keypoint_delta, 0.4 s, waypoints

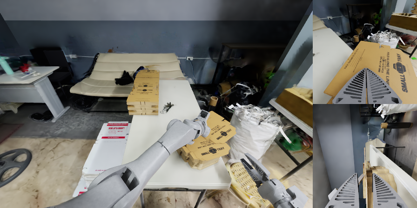R 444 589 347, -22 0 98, 0 100 0, 41. L 302 574 556, 52 58 63, 77 0 -63, 0. Base. Camera 716, 0 59 81, 100 0 0

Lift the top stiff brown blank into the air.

R500500500500500500501500500 L502502493501501500501501500 B500500500
